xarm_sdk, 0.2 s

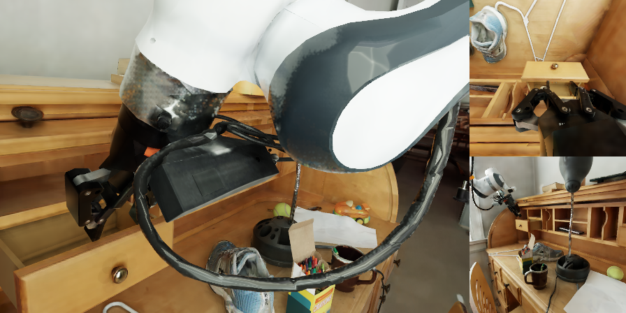R 644 268 272, 49 -4 -87, 6 100 -1, 50. Camera 359 468 451, 52 -82 -25, -83 -55 10
arm.set_servo_cartesian([643.6, 267.6, 271.9, -179.2, 29.4, 177.0])
arm.set_gripper_position(499)

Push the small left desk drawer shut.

arm.set_servo_cartesian([614.8, 265.8, 239.9, -180.0, 33.0, 176.6])
arm.set_gripper_position(501)
